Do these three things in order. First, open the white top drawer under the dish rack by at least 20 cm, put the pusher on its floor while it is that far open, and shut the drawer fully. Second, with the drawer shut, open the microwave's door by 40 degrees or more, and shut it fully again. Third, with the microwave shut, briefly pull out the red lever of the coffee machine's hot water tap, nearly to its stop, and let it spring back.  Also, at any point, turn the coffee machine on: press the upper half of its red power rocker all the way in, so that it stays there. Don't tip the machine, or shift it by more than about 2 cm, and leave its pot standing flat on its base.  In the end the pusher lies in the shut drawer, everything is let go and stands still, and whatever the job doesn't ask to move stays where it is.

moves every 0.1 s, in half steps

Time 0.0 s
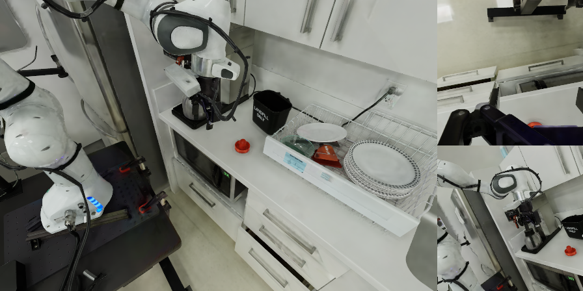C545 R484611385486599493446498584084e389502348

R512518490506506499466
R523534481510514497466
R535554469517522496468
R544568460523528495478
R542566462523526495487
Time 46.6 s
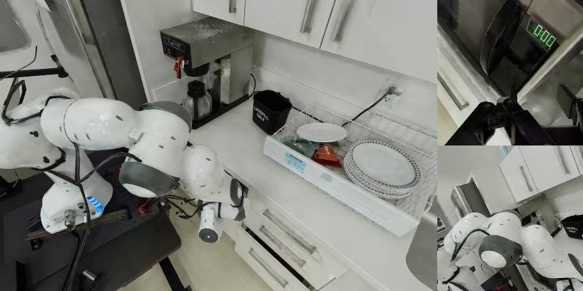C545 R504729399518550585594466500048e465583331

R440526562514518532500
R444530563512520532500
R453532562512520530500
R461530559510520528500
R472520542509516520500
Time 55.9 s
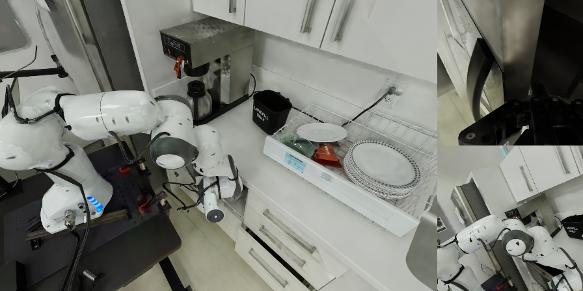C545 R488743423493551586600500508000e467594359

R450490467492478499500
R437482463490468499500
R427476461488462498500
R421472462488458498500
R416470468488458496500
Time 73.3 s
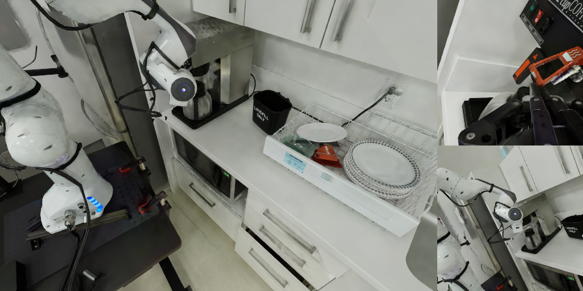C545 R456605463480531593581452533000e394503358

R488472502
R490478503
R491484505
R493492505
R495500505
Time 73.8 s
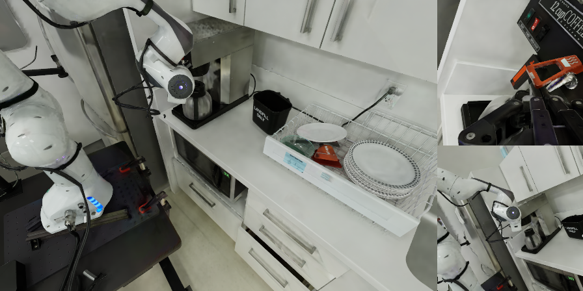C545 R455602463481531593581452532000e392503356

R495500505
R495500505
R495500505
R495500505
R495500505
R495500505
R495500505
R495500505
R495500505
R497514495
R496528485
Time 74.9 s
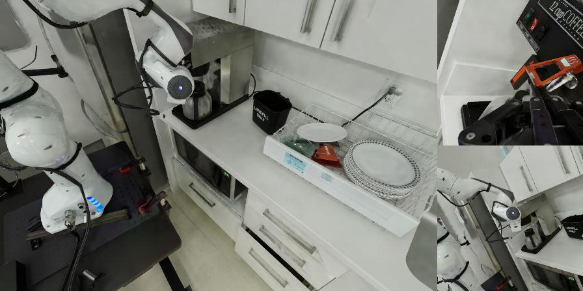C545 R455602463481530594582452532000e391502356

R482536471
R472542456
R459536452500502502500
R453526451497508504500
R453506475492522511500
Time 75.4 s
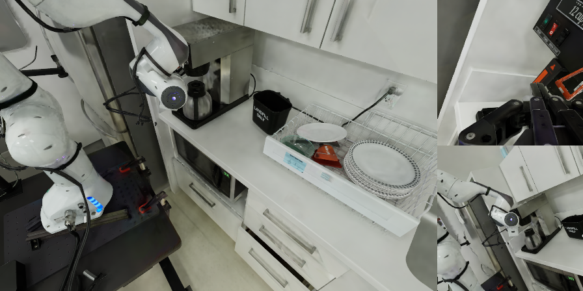C545 R446605460478526594584456532000e389502354

R451490503487530520500
R467494507484526516500
R469490518479528519500
R474490525478534523500
R488500516481530519500
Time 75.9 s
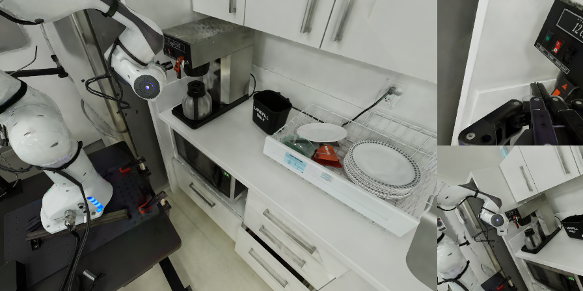C545 R435599466487528595593471521000e376503348

R490502529483532520500
R500502538482536524500
R507508535483532520500
R513506552485532520500
R521506562487532520500
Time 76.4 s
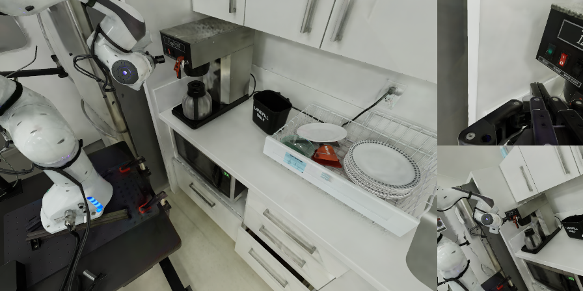C545 R429594475498529596599486507000e372504345

R525510562487532520500
R536522560485528518500
R545532553484524514500
R552538546484520510500
R553540540485516508500
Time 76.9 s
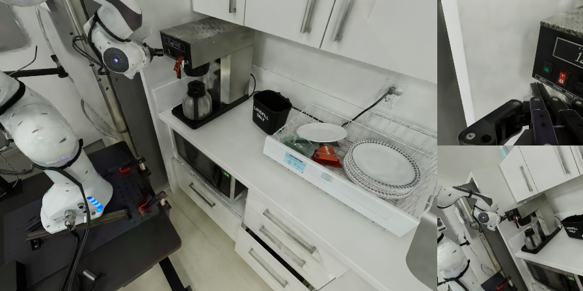C545 R430591485506529596600497495000e374503349

R552542534485514506500
R551542528483514504500
R547542523484514502500
R546540519484514502500
R546540517486512500500
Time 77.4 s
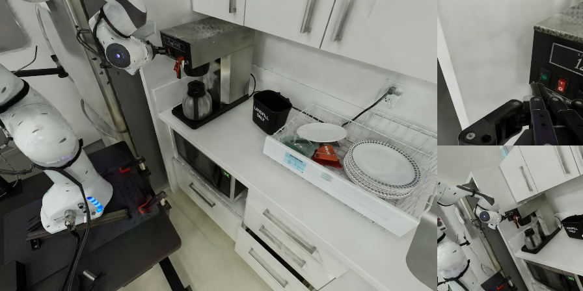C545 R432591490508530595600502491000e378503354

R546540515486512500500
R545542509484510498500
R542542504484508496500
R540542500484508496500
R541542498484508496500
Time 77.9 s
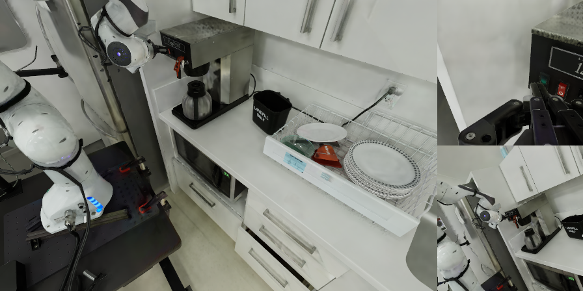C545 R432591493509530595599503490000e380503356

R539542496485508494500
R539540496485508494500
R535536497486506496500
R527528498490504497500
R516518500
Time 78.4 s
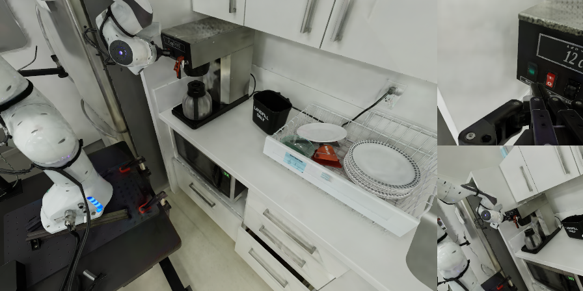C545 R437595492513535593599501486000e382503359

R506508499
hold
R496496497
R494494497
R497494495
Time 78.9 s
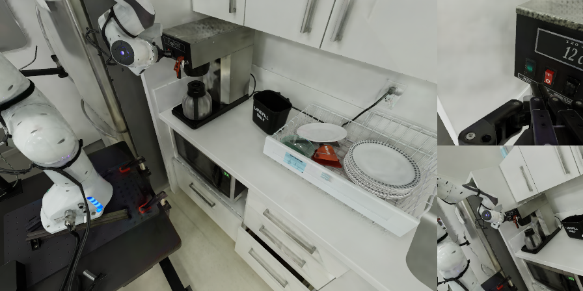C545 R438596493513536592599500486000e383503360

R497494495
R499494496
R499494496
R499494496
R499496496
R497498495
R497502495
R497504495
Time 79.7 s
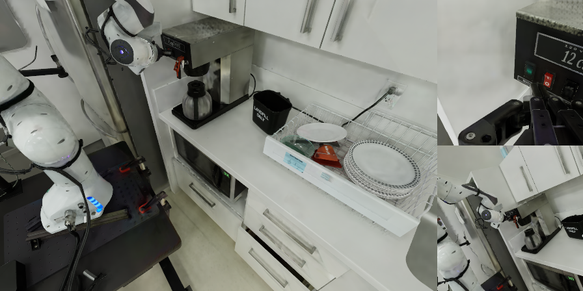C545 R438595493513536592599499486000e383503360

R497504495
R497502495
hold
hold
hold
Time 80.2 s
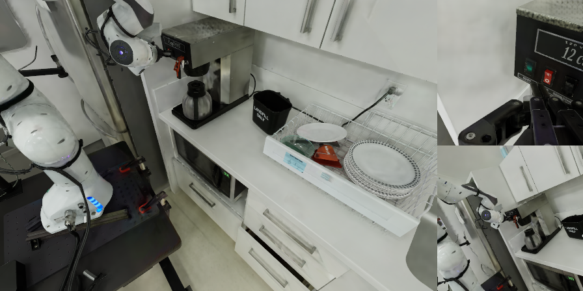C545 R437596492513536592599499486000e383503359

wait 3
R505500509
R510500514
R514500518
R514500518
R519500521
R523500524
R523502525
R525506526
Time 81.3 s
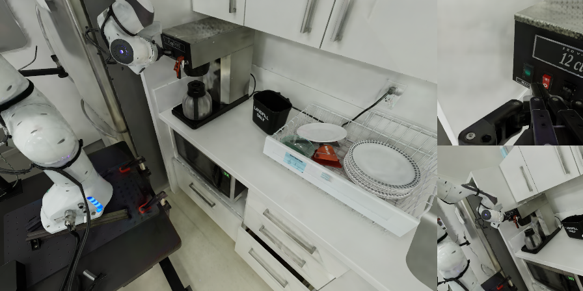C545 R438594493514535593599499486000e383503359

R525508526
R525510526
R523510524
R521510519
R520510517
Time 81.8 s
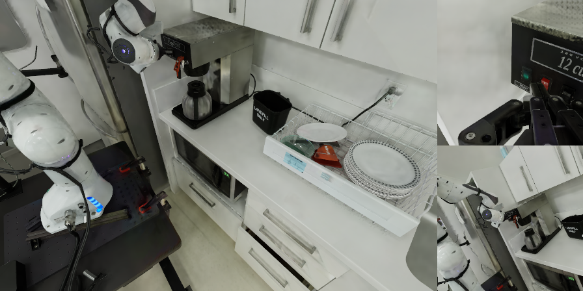C545 R439594494514535593599500486000e384503361

R518510517
R516510514
R513508510
R507506505
R504502503
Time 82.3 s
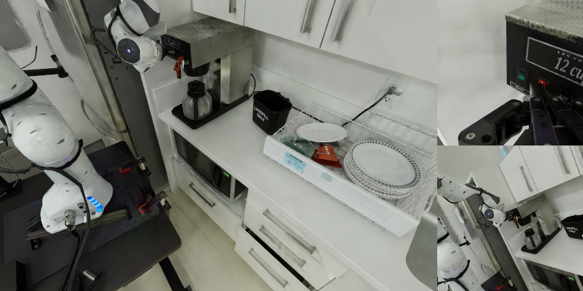C545 R441596496513536592599500486000e386503363

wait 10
R488492486
R472488472
R454478453502500500540
R436472438502500500540
R434478438500498500540
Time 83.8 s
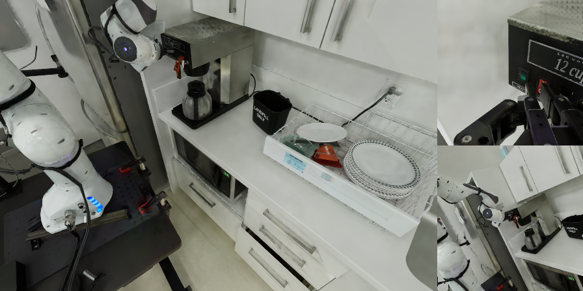C545 R440594494513536592599500485010e385503361

R433476436500498500540
R438476439502498498540
R442480443502498498540
R451488450500498498540
R447484446500498500540
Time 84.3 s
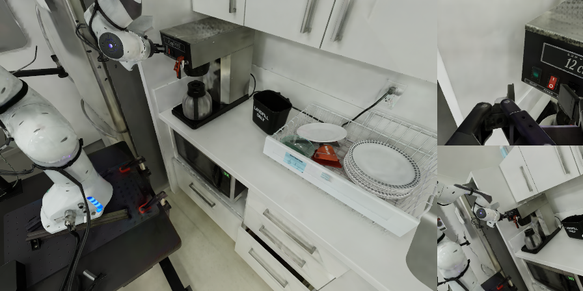C545 R433590489514536592599500485052e377503353

R442478441500498500532
R447484448500496500523
R458488454502496498515
R471498461502496498507
R479506467
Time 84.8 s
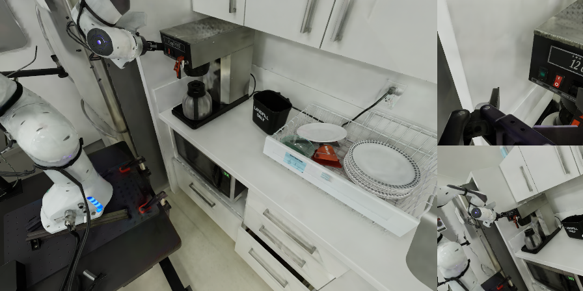C545 R429586484514536592599500485084e371504346

R480510473
R479508477
R481506479
R484500486
R491498493
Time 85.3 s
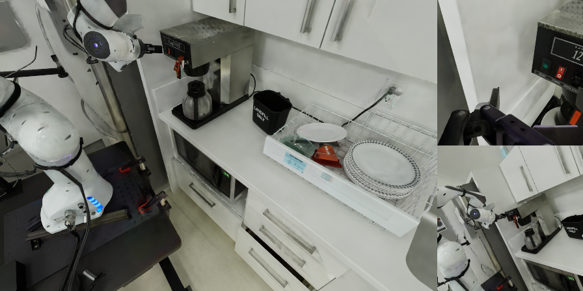C545 R426587481513537592599500486084e370504343

R496496499
hold
R501500504
R501502504
R501502504
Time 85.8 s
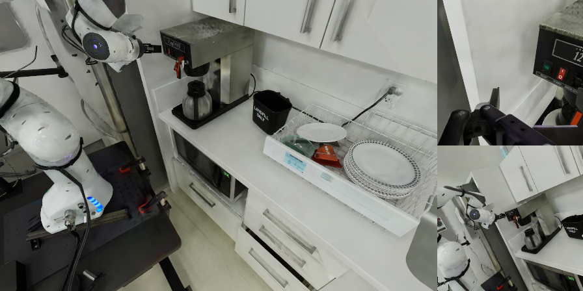C545 R426586481513535593599500487084e369505342

R501504504
R501504504
R501504504
R501504504
R501504504
R501502504
R501502504
R501500504
R502498502
R504498503
R504496503
R502498502
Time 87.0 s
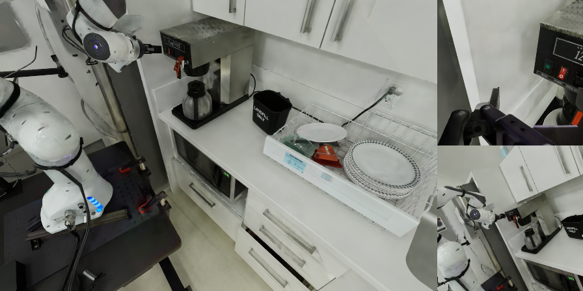C545 R426587481512536593599500487084e370505342

hold
hold
hold
hold
hold
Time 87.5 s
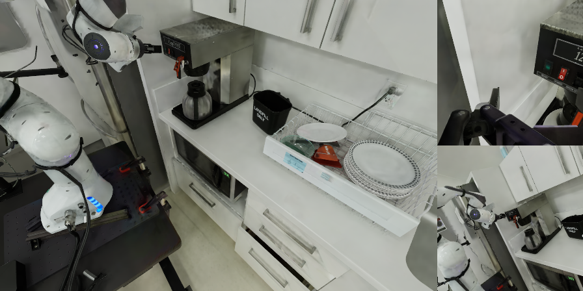C545 R426587481512536593599500487084e370505342

done
